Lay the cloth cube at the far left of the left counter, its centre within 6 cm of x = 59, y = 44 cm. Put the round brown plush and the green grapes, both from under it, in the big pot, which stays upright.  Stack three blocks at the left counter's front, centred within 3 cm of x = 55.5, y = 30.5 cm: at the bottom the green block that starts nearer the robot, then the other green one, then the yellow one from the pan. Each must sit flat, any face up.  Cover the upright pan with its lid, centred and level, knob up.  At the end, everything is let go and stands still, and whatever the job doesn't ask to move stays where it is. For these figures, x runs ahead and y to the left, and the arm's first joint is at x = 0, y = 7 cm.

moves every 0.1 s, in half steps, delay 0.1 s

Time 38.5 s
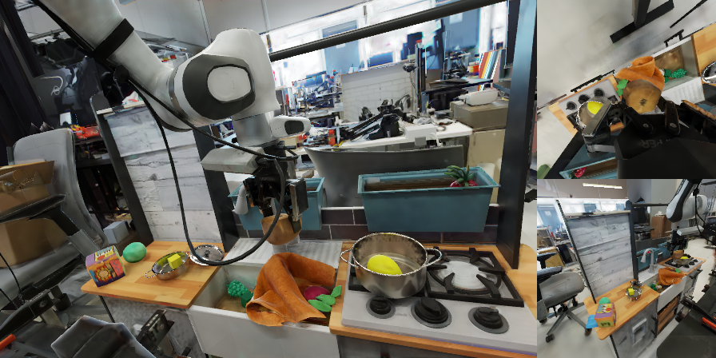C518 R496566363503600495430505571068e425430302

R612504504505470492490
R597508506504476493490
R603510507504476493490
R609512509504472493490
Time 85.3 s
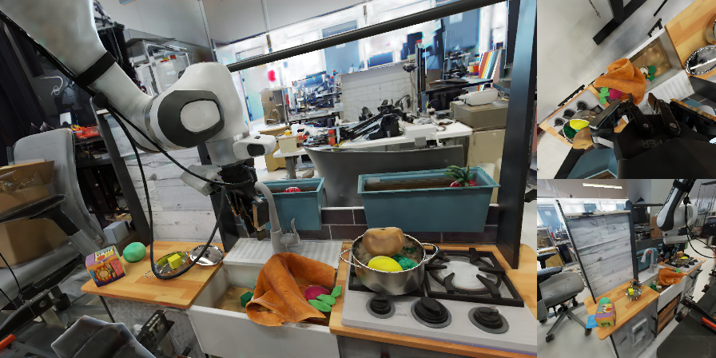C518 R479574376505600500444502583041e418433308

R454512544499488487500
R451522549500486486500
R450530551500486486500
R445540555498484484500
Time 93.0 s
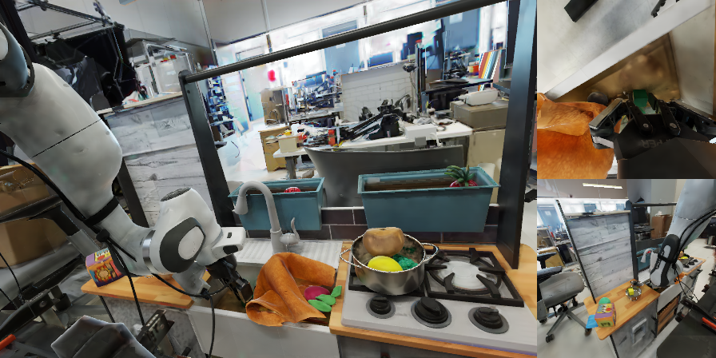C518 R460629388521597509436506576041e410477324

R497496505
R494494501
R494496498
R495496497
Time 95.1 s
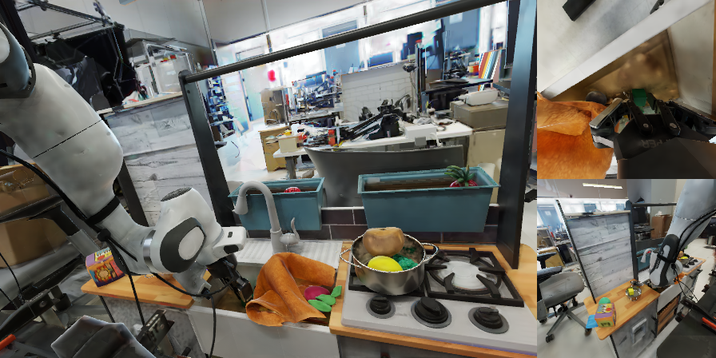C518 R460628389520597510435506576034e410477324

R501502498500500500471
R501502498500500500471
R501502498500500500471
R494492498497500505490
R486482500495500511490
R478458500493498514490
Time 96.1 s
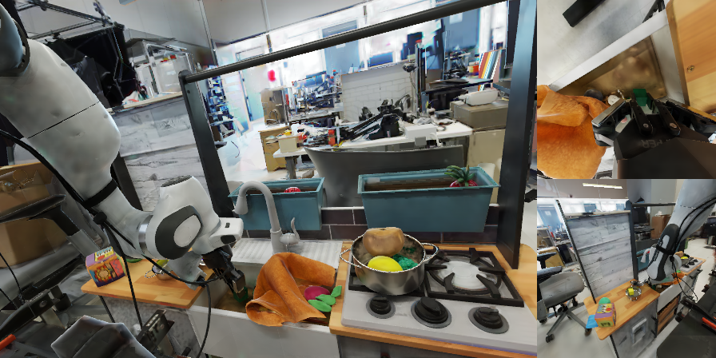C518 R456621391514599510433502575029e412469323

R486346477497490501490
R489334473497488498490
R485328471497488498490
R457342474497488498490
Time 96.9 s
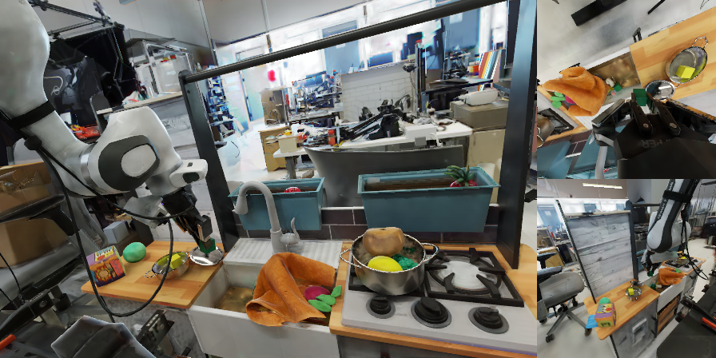C518 R441582391511598515424498565029e405434314

R447480489499500494490
R455486499500500493490
R455490506503500492490
R446490513505500492490
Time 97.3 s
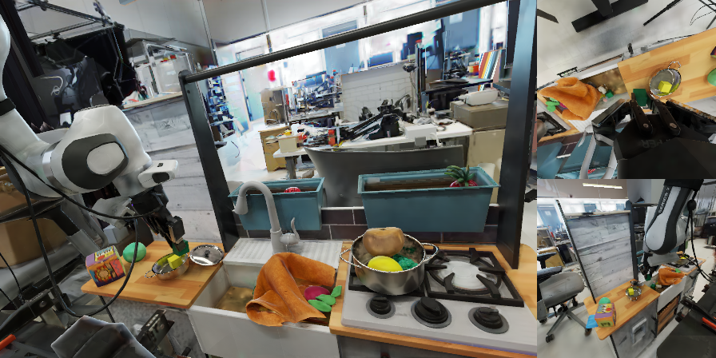C518 R427580389510599514421499562029e397430312

R458490513505500492490
R451490516504500493490
R449488517504500493490
R439488520505500492490
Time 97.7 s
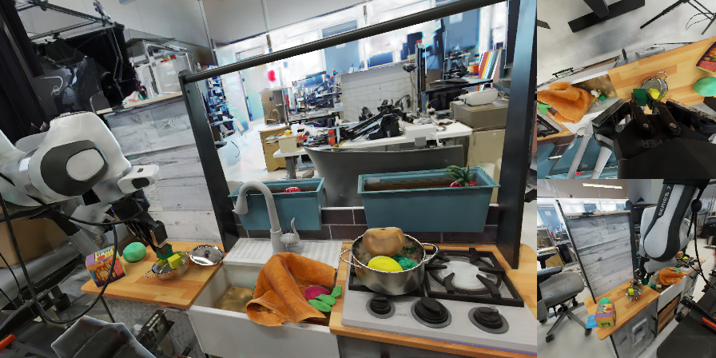C518 R416581389510598515419499559029e390429313

R456486519505500492490
R449488519506500494490
R446490520506500494490
R440492523506500494490
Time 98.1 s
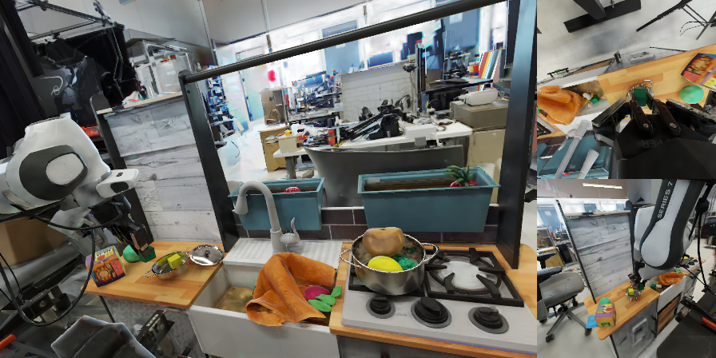C518 R404581390511598517418499557029e383429312

R457492522506500494490
R454508523507502493490
R458522525507502493490
R459532526507502493490
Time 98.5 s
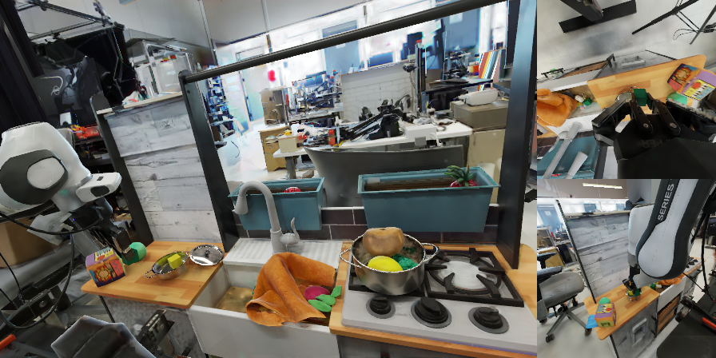C518 R393581390510598518416499554029e377429312

R465536527506502494490
R485540531506504494490
R500540536506506494490
R510540540506506494490
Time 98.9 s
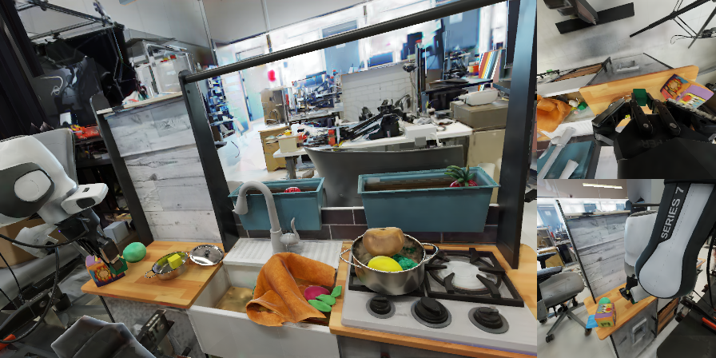C518 R385586389510598518415499552029e372432313

R513536542506506494490
R511532541506506494490
R510528540505506496490
R508526539507506497490
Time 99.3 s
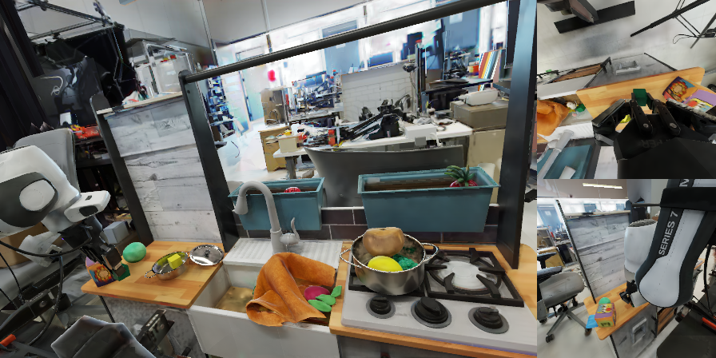C518 R385590389511598518415500552029e371436315

R506526538507506497490
R506526538507506497490
R505520537507506497490
R506514538507508497490
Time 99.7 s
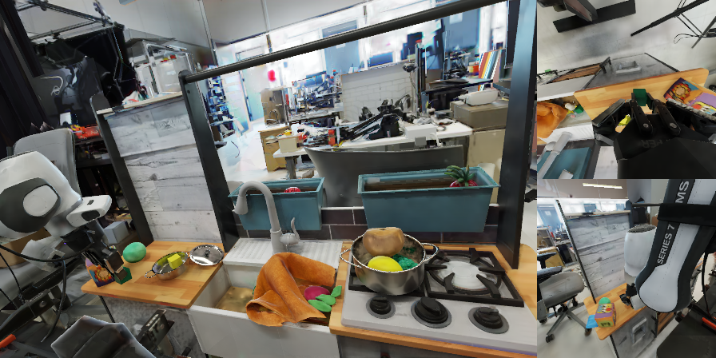C518 R385593389512598519415500552029e371438316

R508510536507508497490
R508506536506506499490
R509506534504506498490
R509506534504506498490
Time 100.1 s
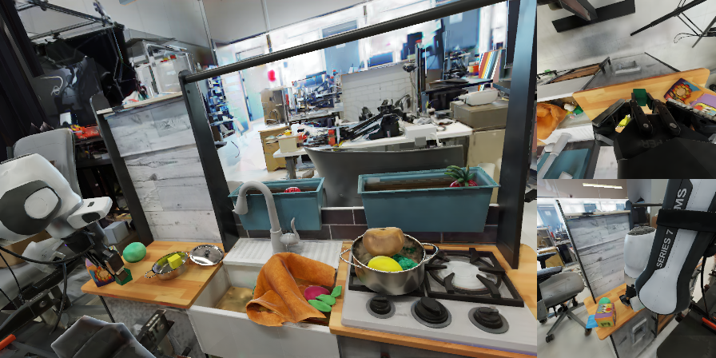C518 R384594390512597519415500553029e370440317

R509506530504506498490
R510506518
R506504509
hold
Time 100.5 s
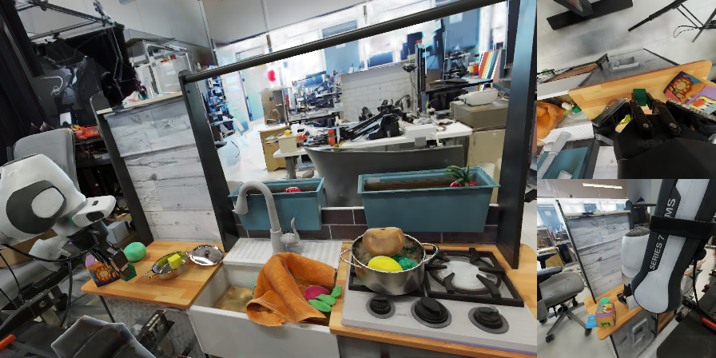C518 R385595394513597521416499555029e370442317

hold
R499496494
R501496496
R502498494
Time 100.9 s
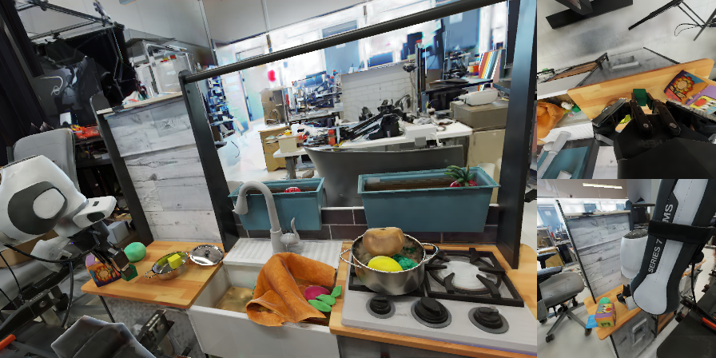C518 R385595395513597521416499555029e369443318

R502498494
R501498496
R501496496
R499496497
R499496497
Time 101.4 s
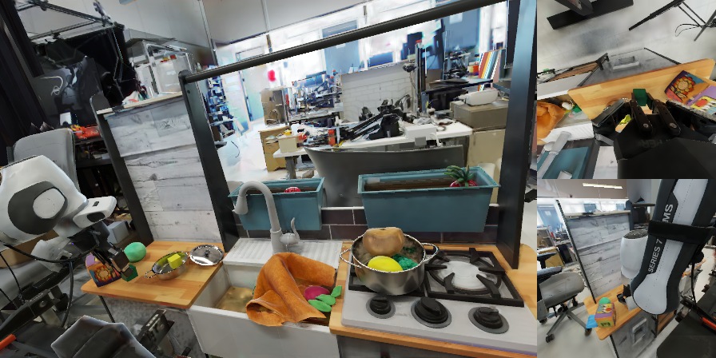C518 R386595394513597521417500555029e369442318

R499496497
R499496497
R499496497
R499496497
R499496497
R499498497
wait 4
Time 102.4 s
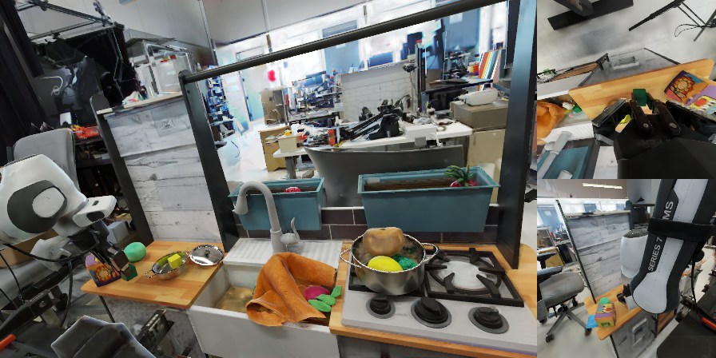C518 R386595394513597520417500555029e369442317

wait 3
R498508499503494499490
R498516499506490499490
R498524499506486499490
R497530501507484500490
R499534504508486498490
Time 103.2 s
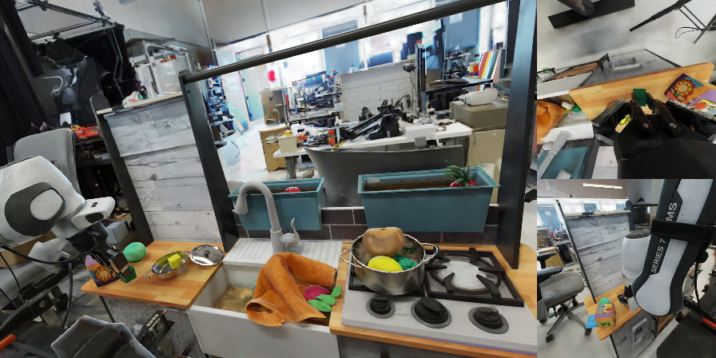C518 R385595393513597521415500553029e369442317

R502534508508488498490
R502534508506490499490
R501534510506492499490
R500534512506494499490
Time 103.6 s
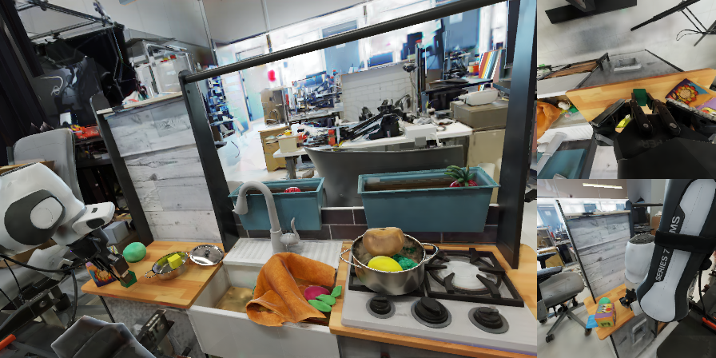C518 R385598392513597522413500550029e369444318

R500532514506494499490
R501528517504494501490
R499524521506494502490
R499520523506494502490
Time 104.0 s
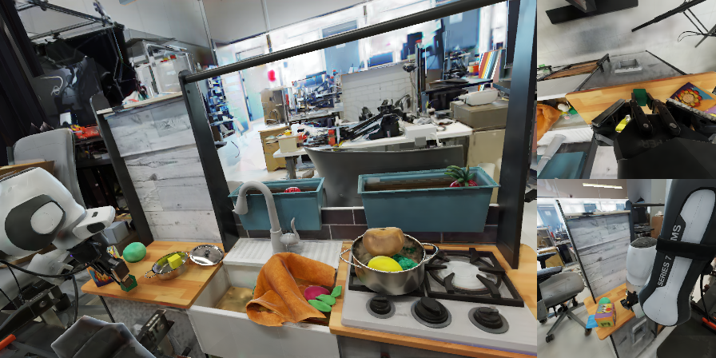C518 R385600390513597522413500549029e369445319

R500518522507494500490
R500518522506496499490
R500518522506496499490
R501518517
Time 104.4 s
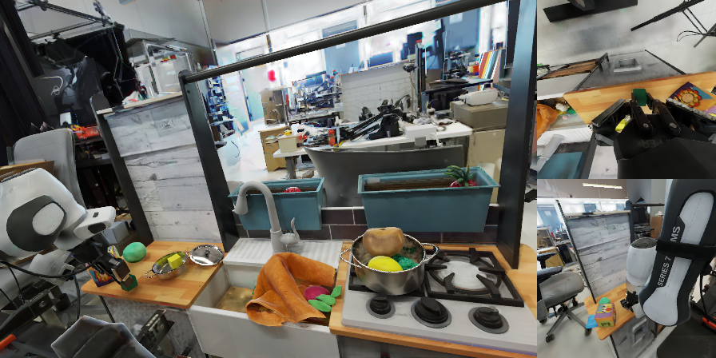C518 R385600391512597523412499548029e370446319

R501514513
R502508508
R501502503
hold
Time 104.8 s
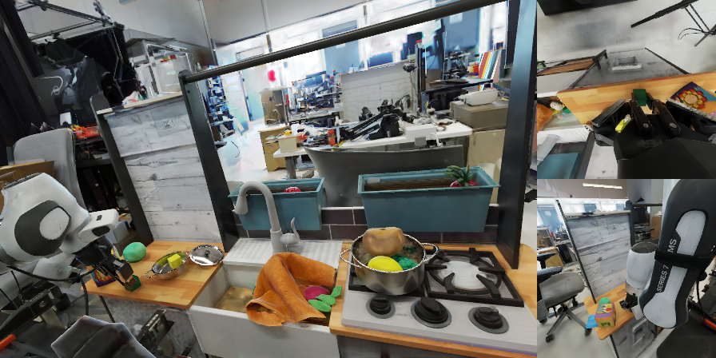C518 R385603393512596525412499547029e370449320

R498498496
R498498496
R498498496
R498498496
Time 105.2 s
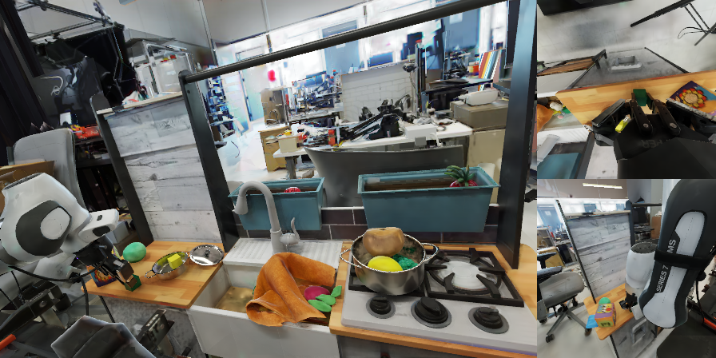C518 R385603394512596525412499547029e370449321

R498498496
R499498497
R499498497
R499498497
R499498497
R499498497
R499498497
R499498497
R499498497
R499498497
R499496497500500500526
R499496497500500500526
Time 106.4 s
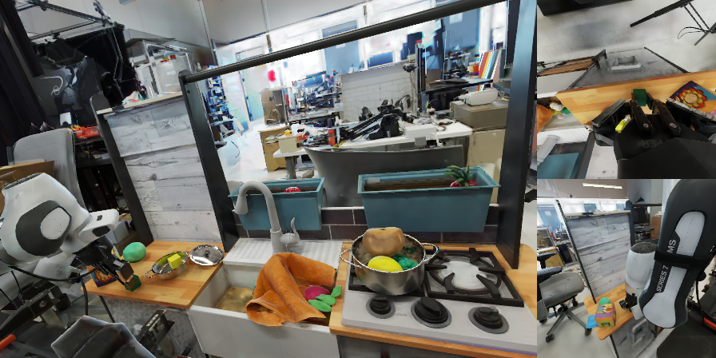C518 R385603394512596525412499548029e370449321

R499496497500500500526
R499496497500500500518
R502496497500500500509
R502496497
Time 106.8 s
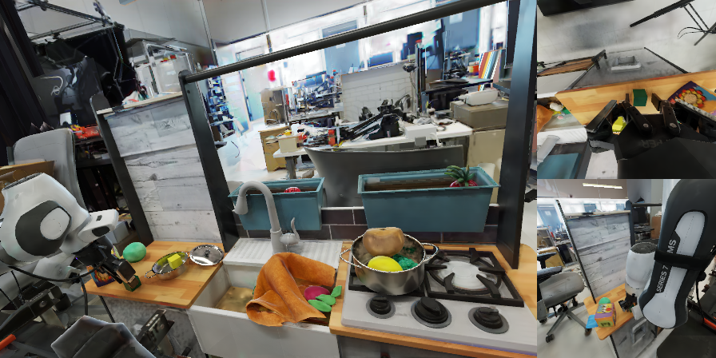C518 R385603394512596525412499547055e370449321

R501496498
hold
hold
hold
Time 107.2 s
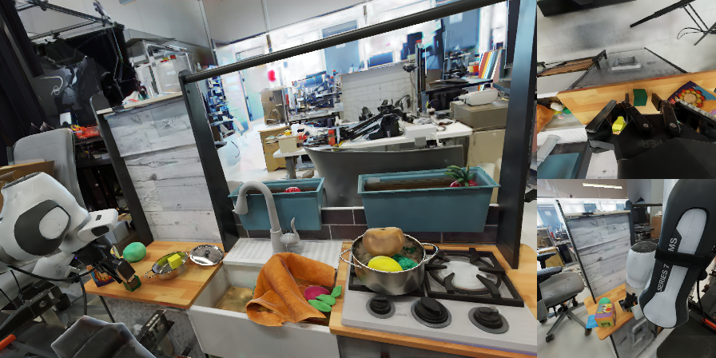C518 R385602393512596525412499548055e370448320

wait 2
R501490498
R499480497
R499456497
R499438494
R510414492
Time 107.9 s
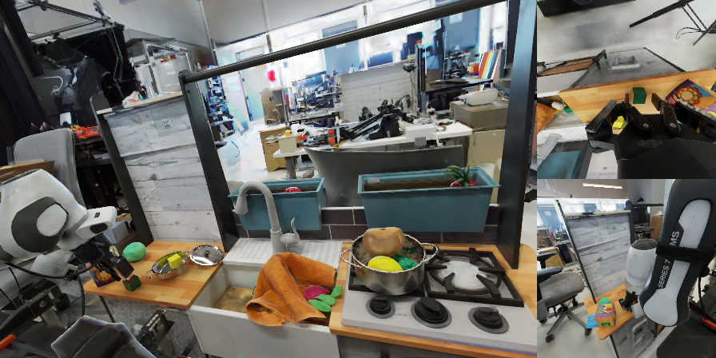C518 R385600393512596526412498548055e371446319

R524398489
R551410483493494496486
R574428482490490493486
R589448481487488494489
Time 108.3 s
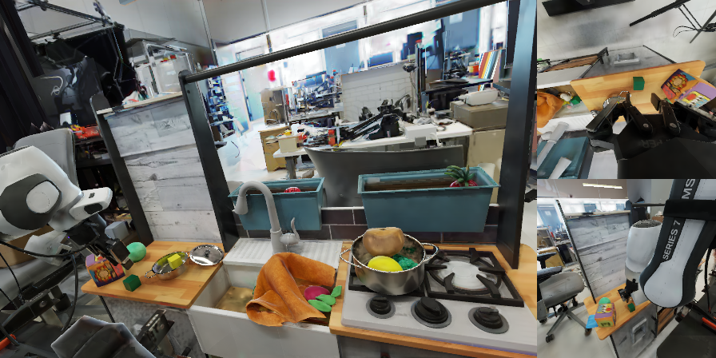C518 R388587393512596526412498548047e373436315

R599470484487488494500
R604486487487488494500
R603494489487486494500
R571498494491488496500
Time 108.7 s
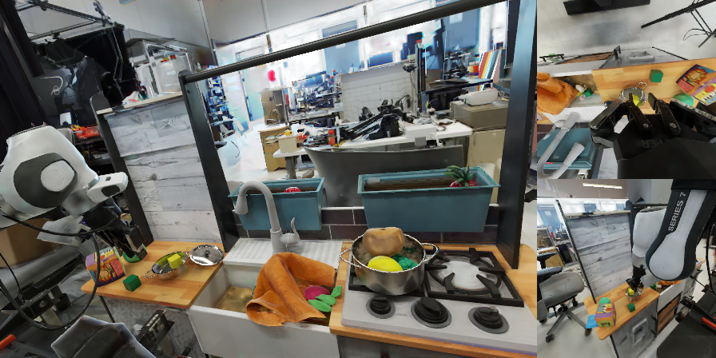C518 R402582391514597521410504543040e380431313

R568498499492488495500
R570498503491488496500
R582498503489488495500
R568498509492490495500
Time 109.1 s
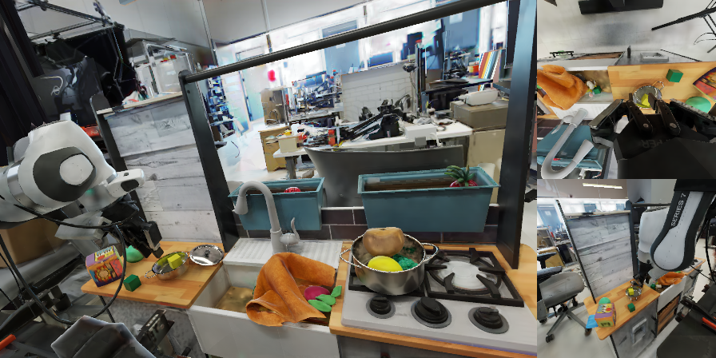C518 R414582388516597517408508539040e386430313

R576498512492490495500
R581498512492488495500
R593500511490486493500
R575500513492488495500
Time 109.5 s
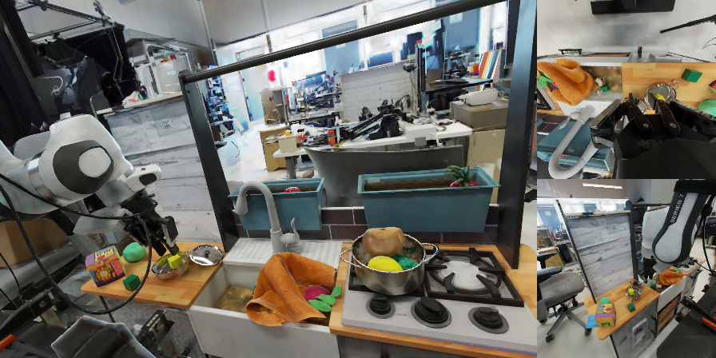C518 R424582387518598513407512535040e391430313

R581502512492488495500
R585504513492488495500
R595506512490486493500
R577508514492490495500
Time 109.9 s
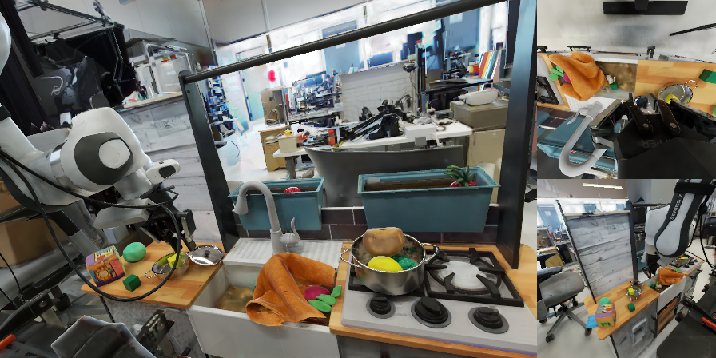C518 R436580385519598510406516530040e397430313

R580516517492490495500
R584526517490488493500
R595532519488486492500
R578532520493488493500
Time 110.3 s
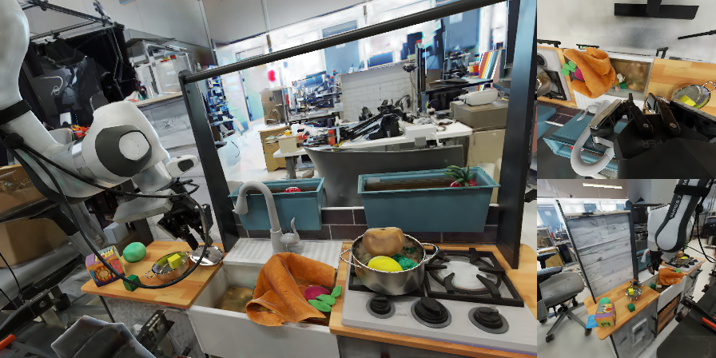C518 R447580384521597506405519525040e401431313

R575550525494490494500
R567568529496492495500
R569584533497494498500
R559600538497494498500
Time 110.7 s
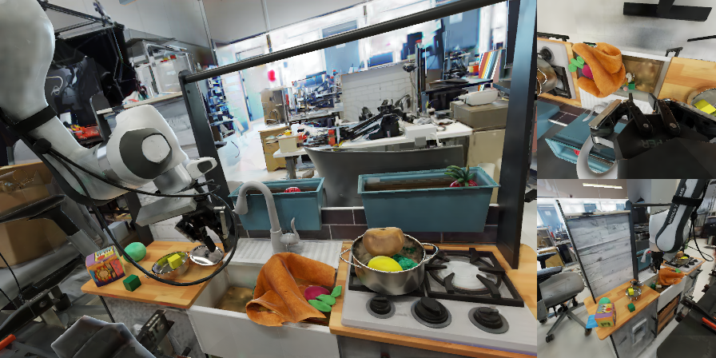C518 R457584385523597504405522522040e406437315

R546608540
R532608542
R520596542
R516584541
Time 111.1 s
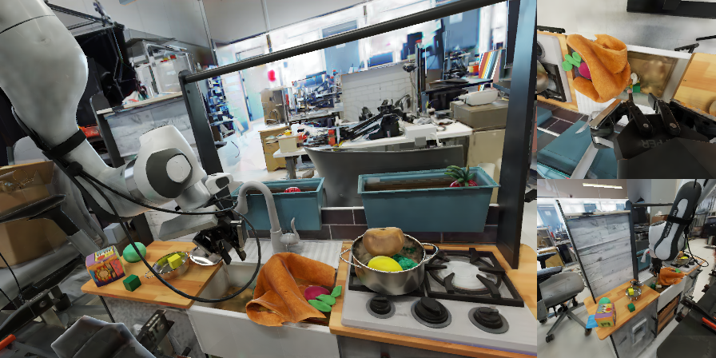C518 R462596386524597503405523520040e410447319

R514570538
R514560533
R512552529
R511548527
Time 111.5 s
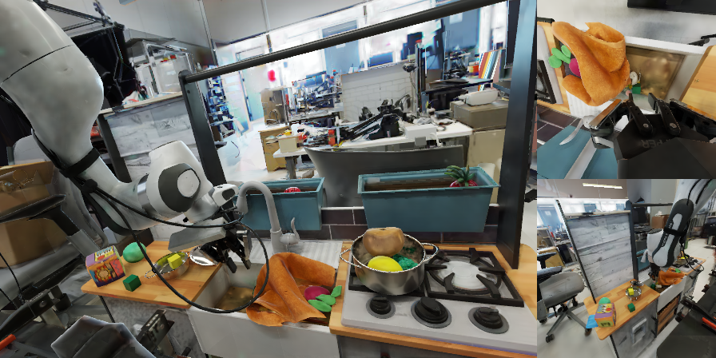C518 R464604389525597503405524519040e411455321

R510544525
R506542523
R506542520
R506542520
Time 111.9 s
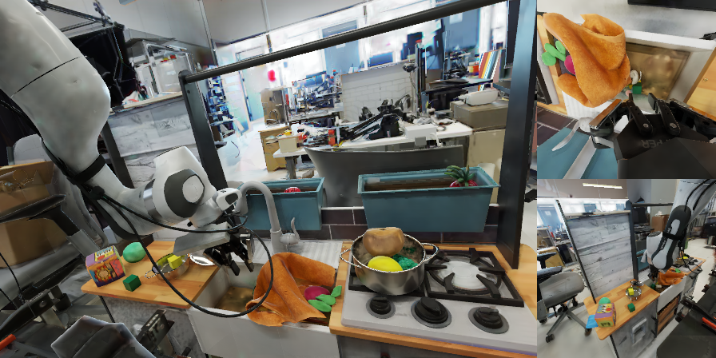C518 R465607390525597503405524519040e412459322

R505536518
R503530517
R503526514
R501524513
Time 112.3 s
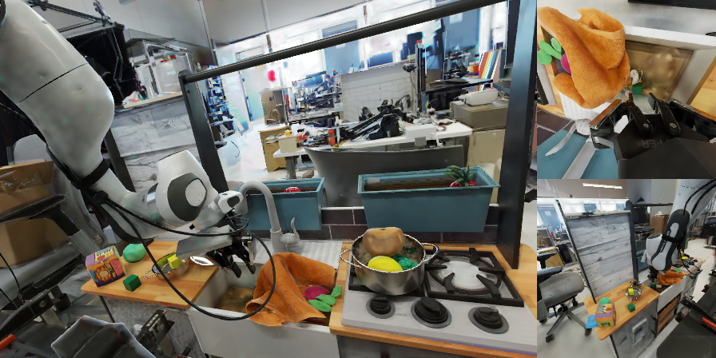C518 R465609391525597503405524519040e412462322

R501522513
R501520513
R501514510
R501508506
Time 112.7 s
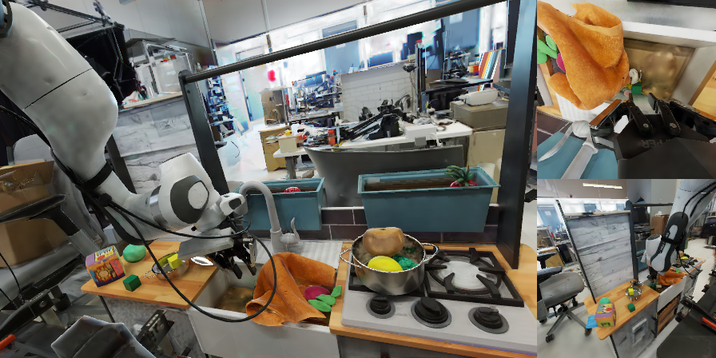C518 R465611392524597503405523519040e413464322

hold
hold
R498496499
R498496499
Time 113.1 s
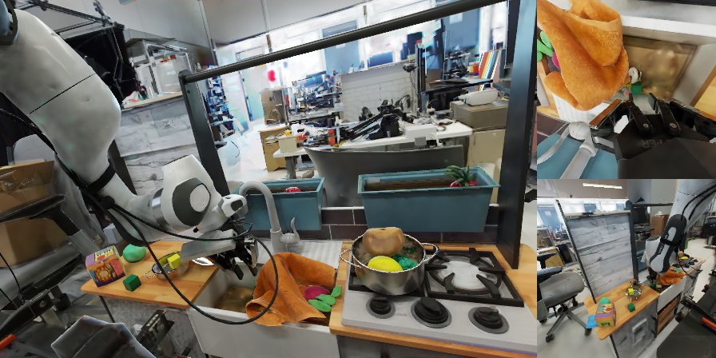C518 R465612393524597504405523519040e413465322

R498496496
R498496496
R498496496
R498496496
R498496496
R498496496
R498496496
R498496496
R498496496
R498496496
R498496496
R499498497
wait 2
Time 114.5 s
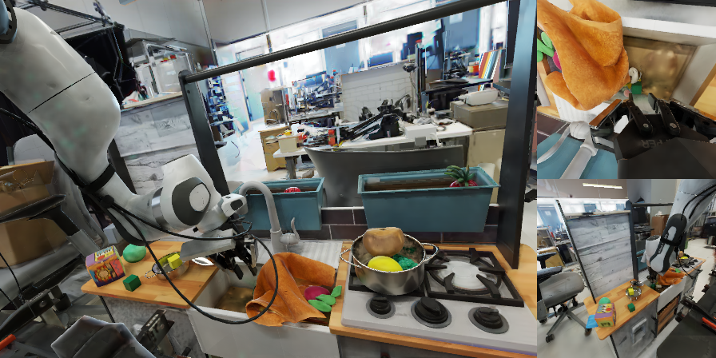C518 R465612392524597504405523519040e413465322

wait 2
R501510503
R502522504
R504538505
R509552508
R514562512
R518566516
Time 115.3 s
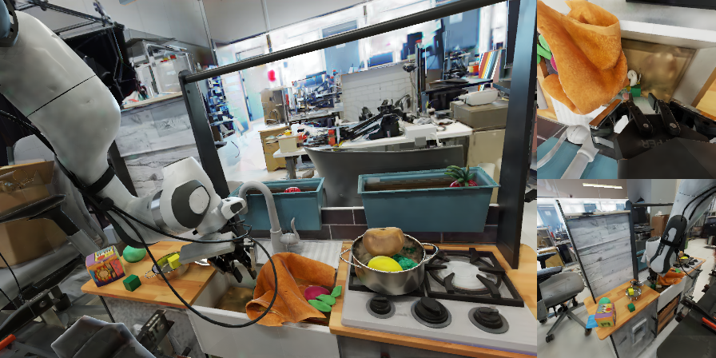C518 R465614391523597503404523519040e413466322

R518554519
R520552520
R519548522
R519546522
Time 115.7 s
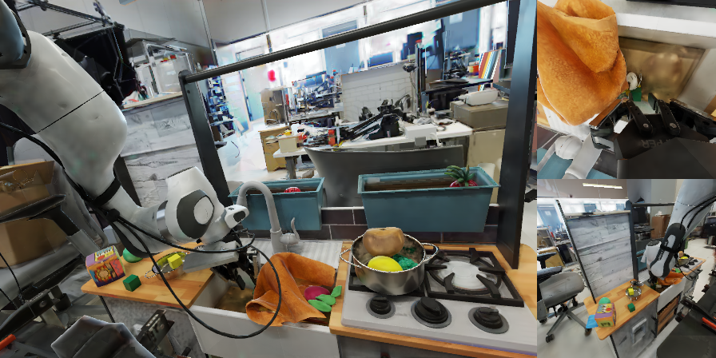C518 R465620391524597502404523519040e414472323

R517538521
R516538520
R514536519
R514538519
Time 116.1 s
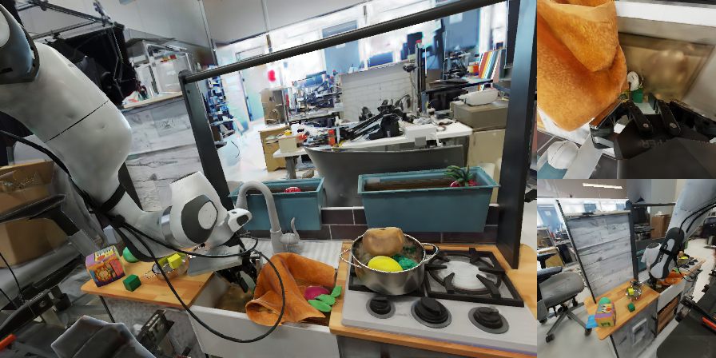C518 R467623392524597502405523519040e414475323

R513540516
R513538516
R512534515
R512528515
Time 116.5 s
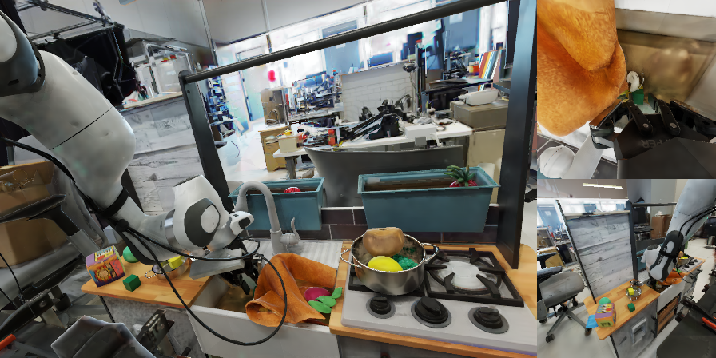C518 R467625392524597502405523519040e415478322

R510524514
R508520513
R508520513
R508520513
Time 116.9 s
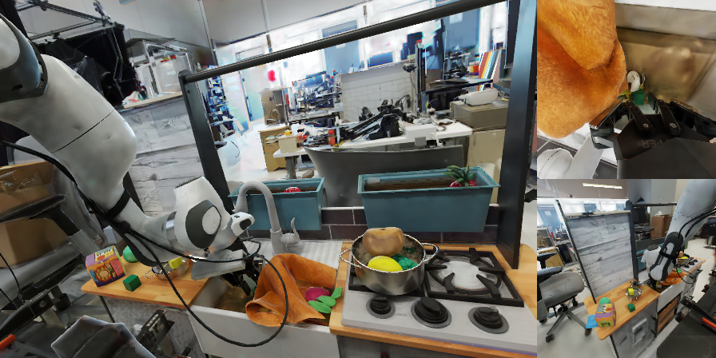C518 R467626392524597503405523519040e415480322

R507518512
R507512512
R506506509
R503500507
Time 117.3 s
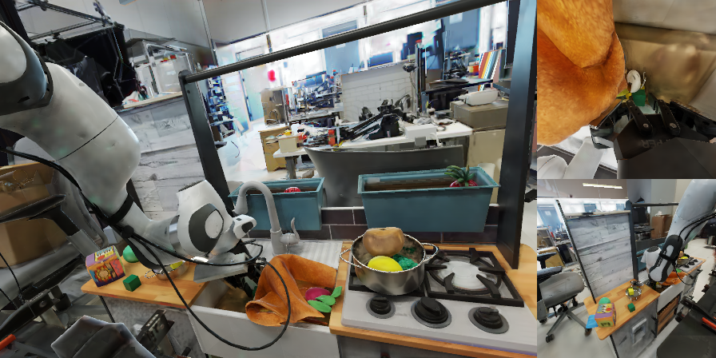C518 R468629393524597503405523519040e416482322

R501498503
R500496500
R498496499
R498496499
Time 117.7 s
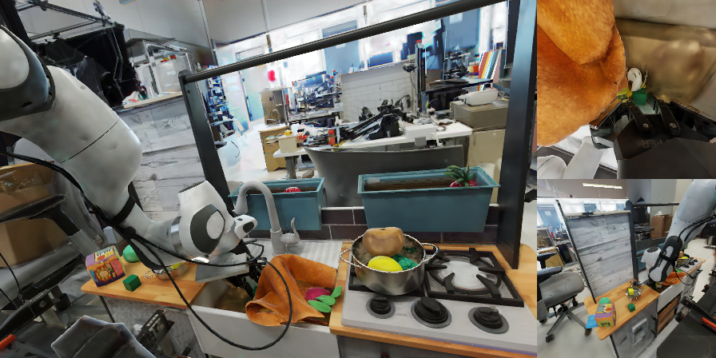C518 R469629394524597504405523519040e416483322

R498496499
R498496499
R498496499
R498496499
R498496499
R498496499
R498496499
R498496499
R498496499
R499496497
R498498496
R498498496
R498500496
R498500496
R498500496500502500460
R498500496500502500460
